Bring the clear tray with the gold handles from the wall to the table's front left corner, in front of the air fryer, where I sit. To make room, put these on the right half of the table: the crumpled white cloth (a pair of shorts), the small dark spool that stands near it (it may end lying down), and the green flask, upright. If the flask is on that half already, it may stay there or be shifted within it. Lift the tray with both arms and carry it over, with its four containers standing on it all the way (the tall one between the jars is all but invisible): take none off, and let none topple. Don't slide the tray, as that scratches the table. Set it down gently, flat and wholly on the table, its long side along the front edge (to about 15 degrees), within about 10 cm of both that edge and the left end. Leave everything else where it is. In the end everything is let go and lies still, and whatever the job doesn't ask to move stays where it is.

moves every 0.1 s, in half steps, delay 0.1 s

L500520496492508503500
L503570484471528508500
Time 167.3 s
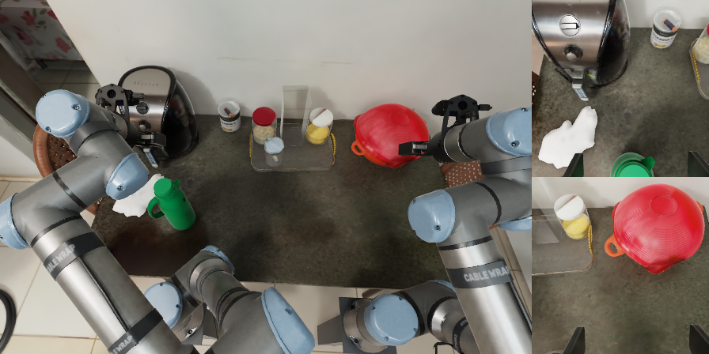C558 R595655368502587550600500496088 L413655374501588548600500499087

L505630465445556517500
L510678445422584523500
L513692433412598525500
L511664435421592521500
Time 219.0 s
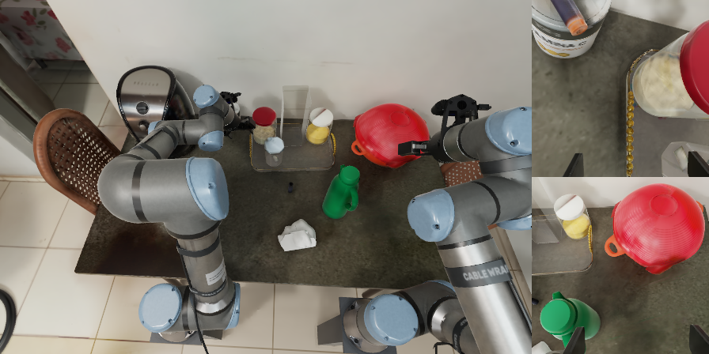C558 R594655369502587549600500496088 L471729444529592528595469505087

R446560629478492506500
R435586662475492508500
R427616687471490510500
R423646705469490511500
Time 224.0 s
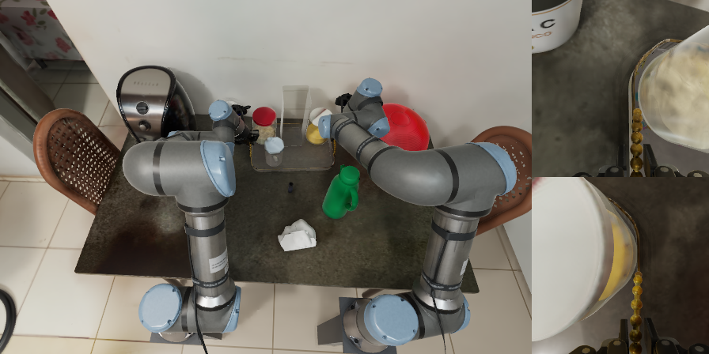C558 R566743449482598510598517504013 L478752451529592527595469504014

R498506498500500500492 L500504502500500500492
R498500498498500500492 L500498502500500500492
R498494496498500500492 L500492500500500500492
R498482496 L500480500
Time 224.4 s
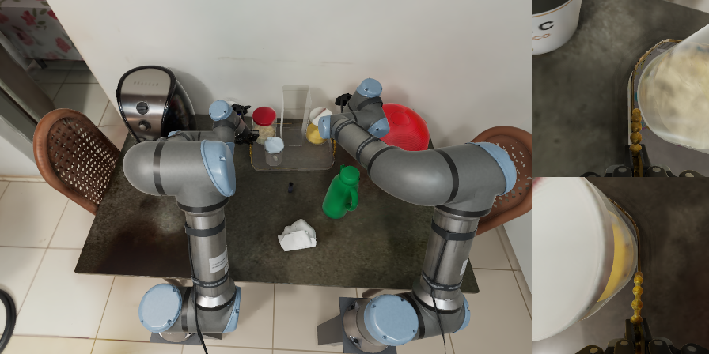C558 R566743450482598510598517504009 L478752451529592527595469504009

R498470496 L500468500
R498458498 L500456500
R498450500 L500448504
R498458502 L500456504
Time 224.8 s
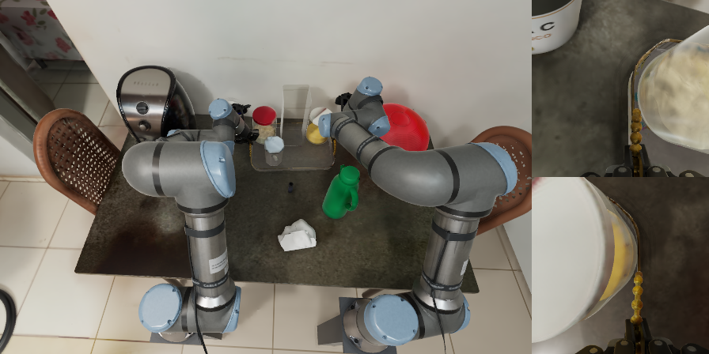C558 R566741449482598509598517503009 L478750451529592526595469504009

R498468500 L500468504
R498478500 L500478504
R498486500 L502486502
R498488500 L502490502
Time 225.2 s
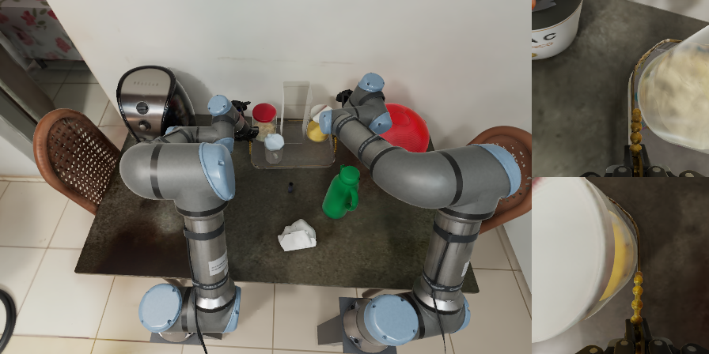C558 R566738449482598509598517503009 L478747451529592526595469504009

R498490502 L502494502
R498492502
R498494500
hold
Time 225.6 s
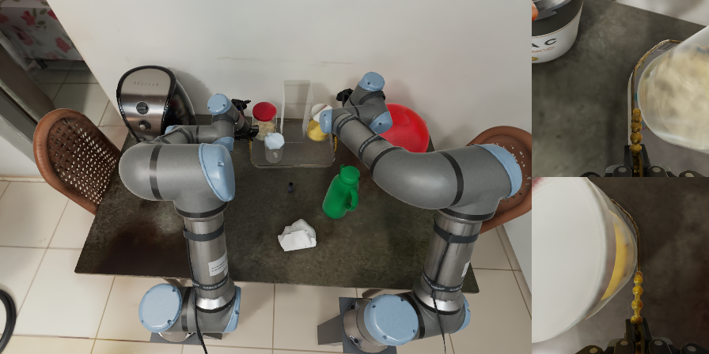C558 R566737449482598509598517503009 L478745451529592527595469504009

hold
hold
hold
L500504498
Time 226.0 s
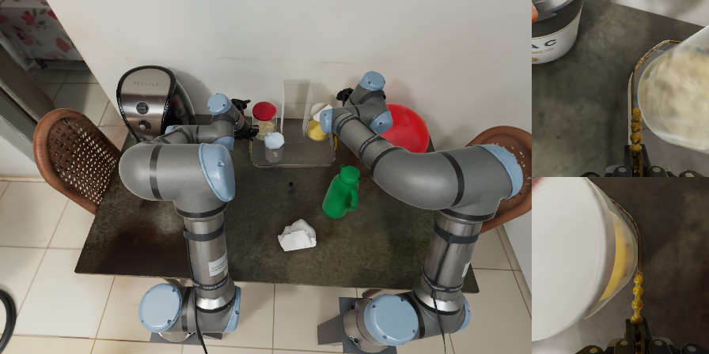C558 R566737449482598510598517503009 L478745451529592527595469504009

L500504498
L500504498
R498504500 L500504498
R498504500 L502504498
R491496493 L495496492
R487488487 L489488487
R480480480 L482480479
R476476476 L478474476
R474472472 L476472474
R474472472 L476470472
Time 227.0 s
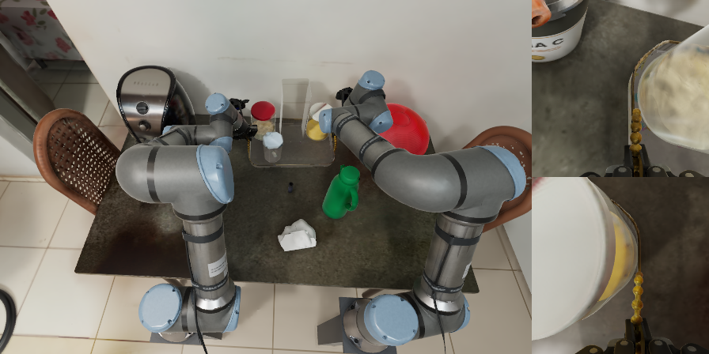C558 R565734448482598510598517503009 L476743450529592527595469504009

R474472472 L478472474
R474474472 L476472472
R471476470 L473474470
R469478468 L473476470
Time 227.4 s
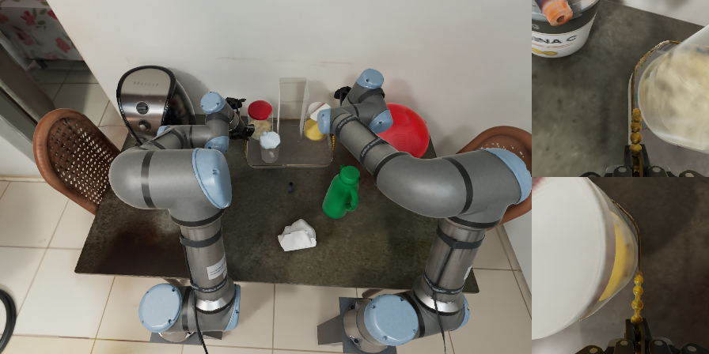C558 R561730444482598510598517503009 L473739446529592527595469504009

R469478468 L471476468
R469480466 L471476468
R469480466 L471476468
R469480468 L473478470
